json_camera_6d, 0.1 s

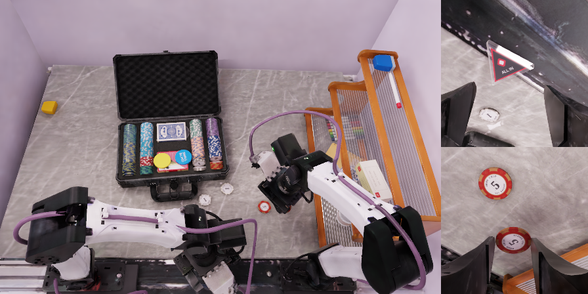R 177 159 955, -20 38 90, 68 -61 41, 39. L -44 291 871, 13 66 74, -80 51 -32, 77. Camera 953, 5 -52 -86
{"right": {"position": [0.177, 0.159, 0.955], "rotation": [-0.701, -0.700, 0.137, 0.685, -0.606, 0.406], "gripper": 0.039}, "left": {"position": [-0.044, 0.291, 0.871], "rotation": [0.590, 0.550, -0.592, -0.798, 0.511, -0.320], "gripper": 0.077}}

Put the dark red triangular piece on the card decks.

{"right": {"position": [0.177, 0.159, 0.955], "rotation": [-0.701, -0.700, 0.137, 0.685, -0.606, 0.406], "gripper": 0.026}, "left": {"position": [-0.047, 0.297, 0.879], "rotation": [0.594, 0.554, -0.583, -0.798, 0.498, -0.340], "gripper": 0.078}}
